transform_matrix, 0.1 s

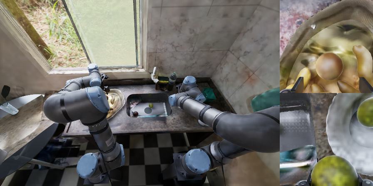R 459 -340 221, 5 0 -100, -10 -100 -1, 62. L 597 350 236, 0 0 -100, -26 -97 0, 88. Camera -100 15 1060, 64 -2 -77, -3 -100 -1
right matrix: 0.994 -0.098 0.054 0.459 -0.099 -0.995 0.002 -0.340 0.054 -0.007 -0.999 0.221; gripper: 0.062
left matrix: 0.967 -0.257 -0.001 0.597 -0.257 -0.967 0.000 0.350 -0.001 0.000 -1.000 0.236; gripper: 0.088

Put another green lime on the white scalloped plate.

right matrix: 0.994 -0.093 0.054 0.464 -0.093 -0.996 0.001 -0.350 0.053 -0.006 -0.999 0.218; gripper: 0.021
